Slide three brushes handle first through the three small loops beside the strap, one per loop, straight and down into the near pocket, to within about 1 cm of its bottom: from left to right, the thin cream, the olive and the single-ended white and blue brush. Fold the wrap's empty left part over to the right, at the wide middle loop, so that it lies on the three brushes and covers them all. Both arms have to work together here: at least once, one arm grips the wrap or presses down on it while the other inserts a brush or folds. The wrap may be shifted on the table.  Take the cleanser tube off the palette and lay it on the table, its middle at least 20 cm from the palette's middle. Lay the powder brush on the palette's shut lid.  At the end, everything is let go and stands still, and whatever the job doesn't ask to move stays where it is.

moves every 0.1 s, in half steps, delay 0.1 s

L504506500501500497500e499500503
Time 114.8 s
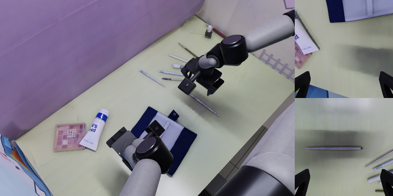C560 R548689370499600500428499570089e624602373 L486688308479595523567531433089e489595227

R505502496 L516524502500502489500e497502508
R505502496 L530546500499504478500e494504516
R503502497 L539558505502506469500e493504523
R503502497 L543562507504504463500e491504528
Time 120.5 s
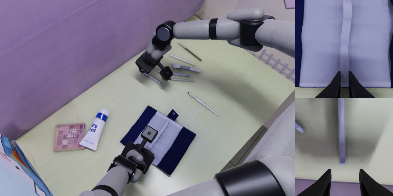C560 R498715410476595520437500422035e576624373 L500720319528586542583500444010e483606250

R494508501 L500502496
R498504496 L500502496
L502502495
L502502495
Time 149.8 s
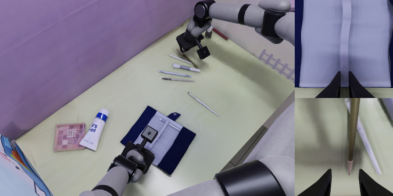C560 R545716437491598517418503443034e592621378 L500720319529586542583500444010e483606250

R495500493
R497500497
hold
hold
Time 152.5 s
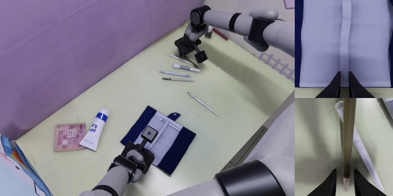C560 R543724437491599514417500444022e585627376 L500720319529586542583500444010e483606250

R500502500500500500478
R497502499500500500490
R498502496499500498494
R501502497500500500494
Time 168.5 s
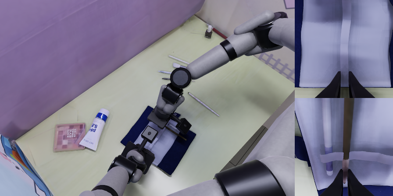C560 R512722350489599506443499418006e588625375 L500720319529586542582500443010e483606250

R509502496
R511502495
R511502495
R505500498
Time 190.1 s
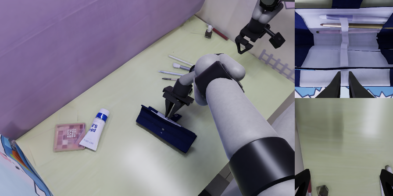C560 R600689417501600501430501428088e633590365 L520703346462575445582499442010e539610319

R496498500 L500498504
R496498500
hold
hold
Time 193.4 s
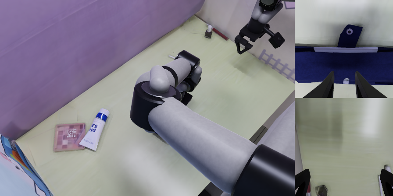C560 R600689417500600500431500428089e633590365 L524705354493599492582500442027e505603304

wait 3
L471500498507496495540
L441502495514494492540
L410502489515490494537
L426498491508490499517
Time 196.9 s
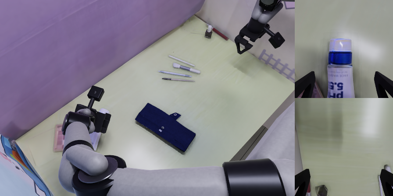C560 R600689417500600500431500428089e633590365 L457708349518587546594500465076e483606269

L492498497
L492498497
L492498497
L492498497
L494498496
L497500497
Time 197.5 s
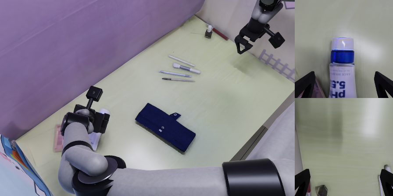C560 R600689417500600500431500428089e633590365 L457708349517587546594500465076e483607269

hold
hold
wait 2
L498520501
L496536500501498497500
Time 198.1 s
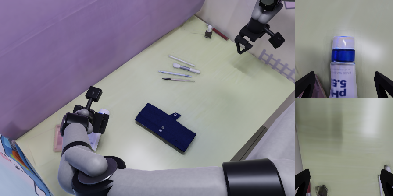C560 R600689417500600500431500428089e633590365 L456708348517587546594500466076e483607269

L499538498
L512534503
L510524509
L505520507
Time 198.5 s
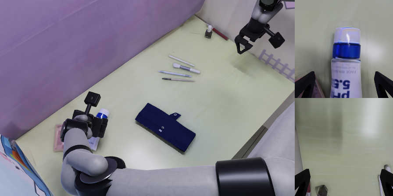C560 R600689417500600500431500428089e633590365 L455714347517587546594499467076e483612270

L503518503
L504516505
L505514507
L507514506
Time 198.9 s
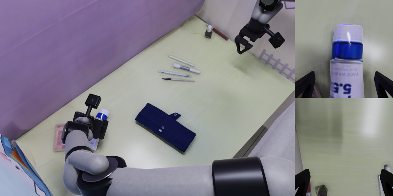C560 R600689417500600500431500428089e633590365 L454718347517587546594499467076e483614271

L507516506
L505510507
L505504507501500502494
L502500505501500502494
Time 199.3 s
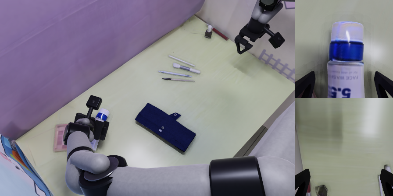C560 R600689417500600500431500428089e633590365 L455720347518587546594499467076e484616272

L502498505501500502488
L502498505500500500488
L502498505500500500488
L504500505500502500488
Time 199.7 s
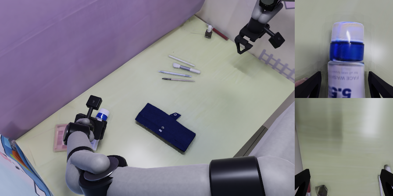C560 R600689417500600500431500428089e633590365 L455720348517587546594499467059e484616272

L502500504500500500488
L500500500500500500488
L499500498500500500488
L499500498500500500488
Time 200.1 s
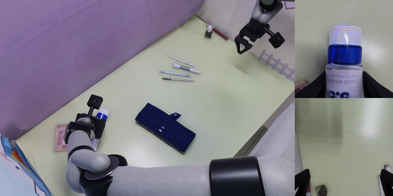C560 R600689417500600500431500428089e633590365 L455720348518587546594499466045e484616272

L497500499500500500494
L497500499500500500494
L499500498500500500494
L499500498500500500504
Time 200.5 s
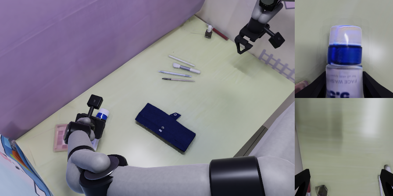C560 R600689417500600500431500428089e633590365 L455720348518587546594499466044e484616272

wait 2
L509464516
L517432530502500499500
L529438555506500499500
L525464568510498502500
L536494563506498499500
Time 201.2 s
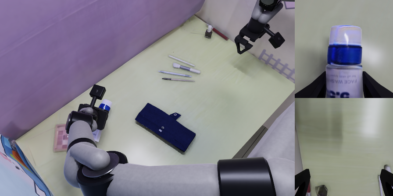C560 R600689417500600500431500428089e633590365 L459711355518585549594500466044e484611273

L536504543
L534502546505500498500
L530500553505498498500
L534500563505498498500
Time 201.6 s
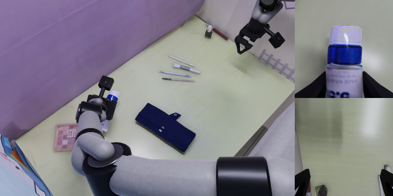C560 R600689417500600500431500428089e633590365 L466711364519584551594500466044e485613278

L537500549505500496500
L537504549505500498500
L530508548505498498500
L525510548
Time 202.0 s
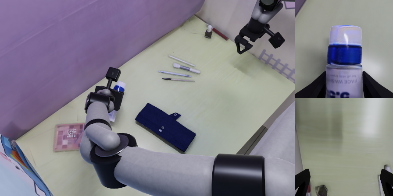C560 R600689417500600500431500428089e633590365 L472711374520581555594499466044e488616283

L531508541504500498500
L521514528
L509522516
L505526511
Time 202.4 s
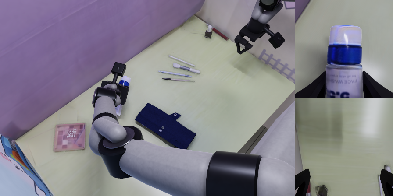C560 R600689417500600500431500428089e633590365 L476714381521580556594499466044e490620288

L509520511
L514510516
L511508515
L506508513
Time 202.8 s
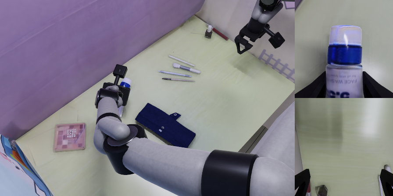C560 R600689417500600500431500428089e633590365 L477718382520580556594499466044e492623290

L506508508
L505508507
L505508507
L504504505
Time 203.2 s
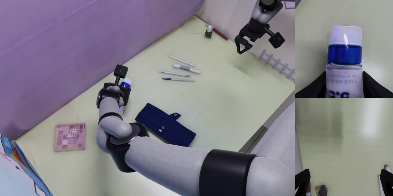C560 R600689417500600500431500428089e633590365 L477719383520580556594500467044e493624292

L505502502
L507502501
L507502501
L505502502
L505502502
L504502500
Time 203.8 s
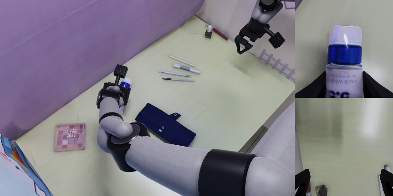C560 R600689417500600500431500428089e633590365 L477720384520580556594500467044e493625292

hold
hold
hold
L502502499500500500526
L502502499499500498526
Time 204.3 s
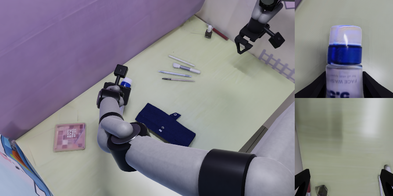C560 R600689417500600500431500428089e633590365 L477720384520580556594500467048e493625292

L499500498500500500518
L498496501
L495496502
L497496503
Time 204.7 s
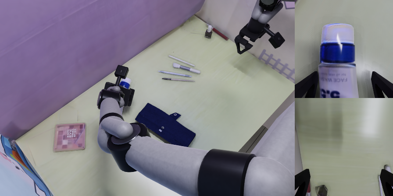C560 R600689417500600500431500428089e633590365 L478720383521580556594499466069e493625292

L496498500
L497482499
L498464501
L496440502
L488430497
L497440499498510510500
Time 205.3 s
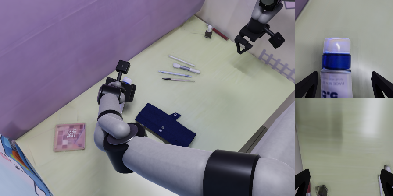C560 R600689417500600500431500428089e633590365 L480712385522579557594499465069e492620290

L511456504498520516500
L533476510498528521494
L548484516498532521494
L559490524498534521488
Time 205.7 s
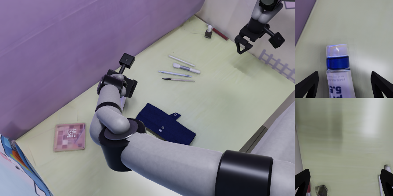C560 R600689417500600500431500428089e633590365 L482705385520582553588509454065e491613290

L566490530498536521488
L569494528498536521488
L569496528498534521488
L569496528498534521488
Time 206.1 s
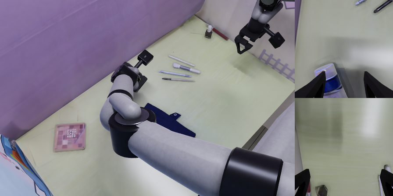C560 R600689417500600500431500428089e633590365 L493704390518586548573520435047e496611296

L569496528499534522492
L567496527499534522500
L562496527499534522500
L562496527498534521500
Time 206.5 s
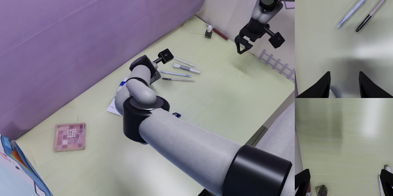C560 R600689417500600500431500428089e633590365 L506704395516589543552530420037e502609302

L562498527498534521500
L564498526499534522500
L563498525499532522500
L566496526499532522500
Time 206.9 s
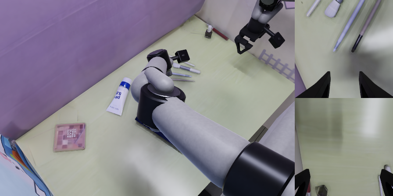C560 R600689417500600500431500428089e633590365 L518704400512591540528535411037e509609308

L564498526499534522500
L564498526497534523500
L564498526496532521500
L566508526498532521500
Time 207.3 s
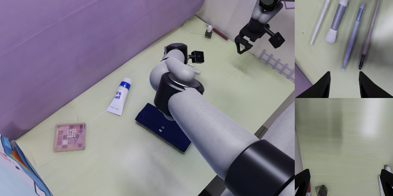C560 R600689417500600500431500428089e633590365 L530703405506593537501537407037e518609314

L562518523499530518500
L544518511498518510500
L534522507498510505500
L523526507498508505500e511532506
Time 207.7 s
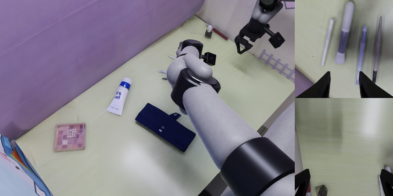C560 R600689417500600500431500428089e633590365 L540705410502593537482537409037e527612317

L519530505496506506500e509536505
L521526502
L516520502499502503500
L511514504
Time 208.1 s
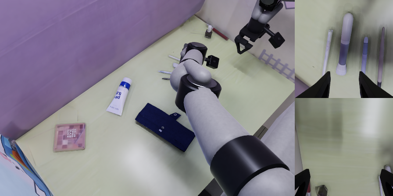C560 R600689417500600500431500428089e633590365 L544710411501593536476535409037e529617318

L508512503499502503500
L507512501497502503500
L511514500496504502500
L513514501e498520501
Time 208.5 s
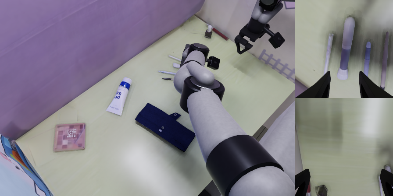C560 R600689417500600500431500428089e633590365 L545712412500593536475535410037e532619319

L508510499498502501500e490516498
L505508496
L490508493
L489506496
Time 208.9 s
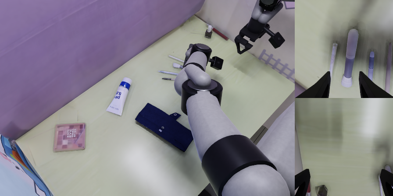C560 R600689417500600500431500428089e633590365 L549713413502593536472535411037e532621319

L489504496
L492504497
L492504497
hold
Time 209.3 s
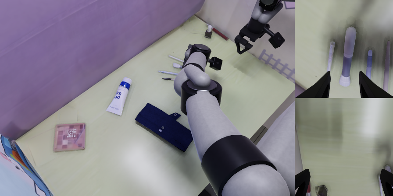C560 R600689417500600500431500428089e633590365 L548713413501593536473535410037e531622319

hold
hold
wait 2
L499510503500504500494
L498520505500510500494
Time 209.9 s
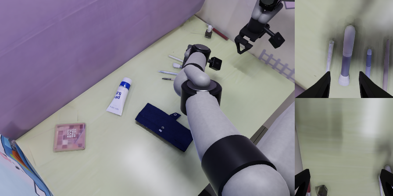C560 R600689417500600500431500428089e633590365 L547713413500593536473534410035e532622319

L502524505500512500492
L512520508501512497495
L526508510502510495500e510512507
L523508507502506495500e500510504
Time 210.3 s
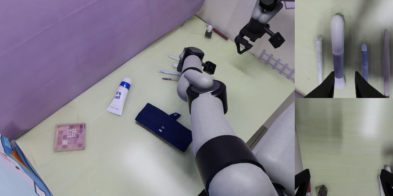C560 R600689417500600500431500428089e633590365 L544718413500594535467533412026e536625320

L515510504
L503518501
L507516501e473536492
L509512500
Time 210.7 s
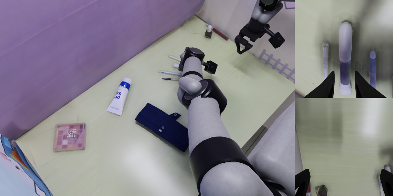C560 R600689417500600500431500428089e633590365 L545720415501593536465534413026e534628320

L504512498
L501512502
L506508499e490526491
L510504498e492518492
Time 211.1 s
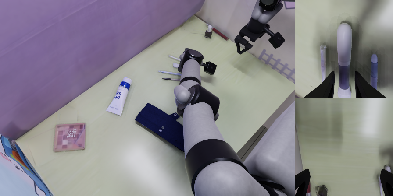C560 R600689417500600500431500428089e633590365 L545722415501593536466534413026e532632319

L506502499
hold
L504500500
L506498499
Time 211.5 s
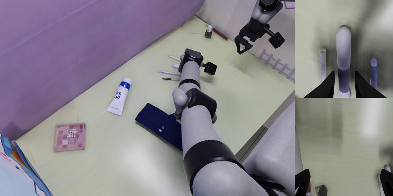C560 R600689417500600500431500428089e633590365 L546722415502593536466534413026e531635319

L504498500
L501496502
hold
hold
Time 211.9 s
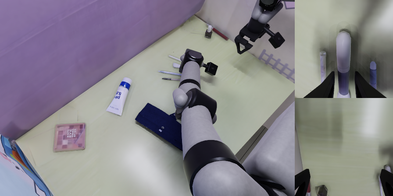C560 R600689417500600500431500428089e633590365 L547722415503593536466534413026e531635319

hold
L501500502500500500494
L502500504500500500494
L501504502500500500492e492526491
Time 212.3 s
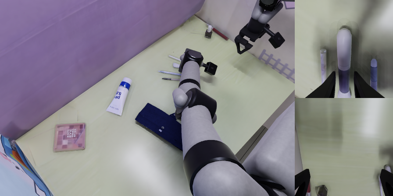C560 R600689417500600500431500428089e633590365 L545722416502593536466534413022e531635318

L508506499e490532487
L505504498
L497512493
L498510495497498499494
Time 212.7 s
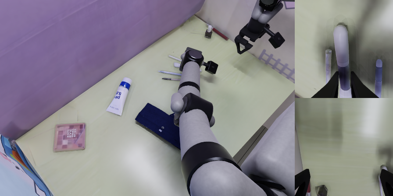C560 R600689417500600500431500428089e633590365 L547721416503593537465535413015e530638317

L498508496498498501494e498514495
L499508494498500501492e497514493
L499510492497500499495
L498508495497500499495
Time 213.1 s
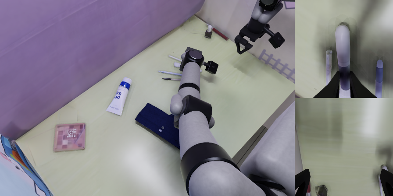C560 R600689417500600500431500428089e633590365 L547721417502593537465535413013e529639317

L496508495498500501504
L498508495
L496506495
L496506495
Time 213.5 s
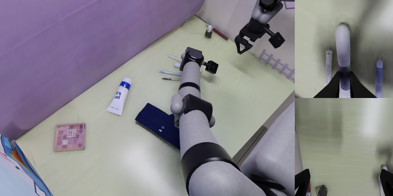C560 R600689417500600500431500428089e633590365 L547721417503593536465535413013e530639317

L496506495
L496508495
L496508495
L496506495
L496482495
L493458494
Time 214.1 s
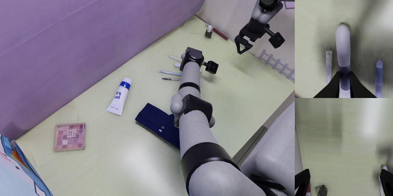C560 R600689417500600500431500428089e633590365 L548721416503593536465535413013e528639316

L474424490501486502500
L459394492505472502500
L452420475503474501500
L437458466501478502500
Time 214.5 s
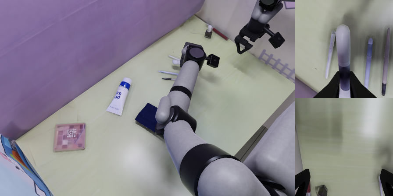C560 R600689417500600500431500428089e633590365 L543708412500593536476535409013e517642309

L436484463499482503500
L439492461499484503500
L445486465503486501500
L443484466503486501500
